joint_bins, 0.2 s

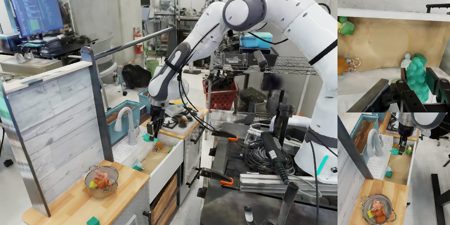R joints -20 54 7 -98 15 154 -24, 645 -118 74, 10 19 -98, 8 98 20, 33. Camera 256 766 715, 30 -83 -47, -94 -33 0

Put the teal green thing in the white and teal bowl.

126 124 123 127 126 127 130 1
